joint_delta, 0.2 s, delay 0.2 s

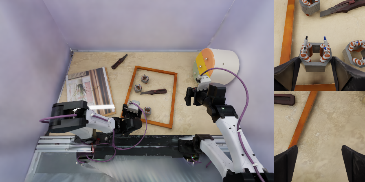R joints 5 48 38 -31 -7 -6, 254 -265 162, 73 18 -66, 25 -97 0, 78. L joints -78 84 20 22 -60 -37, 189 71 61, 92 -17 -35, -19 -98 -2, 55. Camera -118 30 856, 48 4 -88, 9 -100 0

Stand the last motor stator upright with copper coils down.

R500500500500500500501 L468583460709408540459
